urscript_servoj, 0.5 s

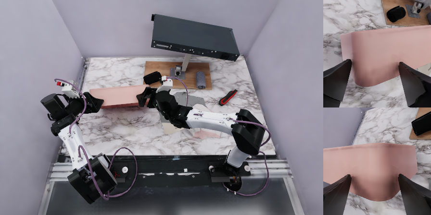R joints 59 97 64 18 28 40, 311 103 214, 84 49 -23, 31 -79 -53, 83. L joints 36 56 43 -17 54 3, 284 351 220, 89 -34 -31, -22 -91 36, 82. Camera -167 40 936, 49 -1 -87, -2 -100 0
servoj([1.0338, 1.6913, 1.1214, 0.3188, 0.4851, 0.6905]) # right
rq_move(19) # right
servoj([0.6208, 0.9745, 0.7475, -0.3001, 0.9359, 0.0485]) # left
rq_move(21) # left

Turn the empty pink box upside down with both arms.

servoj([1.1630, 1.6948, 1.0555, 0.2699, 0.3762, 0.5201]) # right
rq_move(28) # right
servoj([0.6882, 0.8386, 0.5854, -0.5551, 1.0484, 0.4686]) # left
rq_move(29) # left
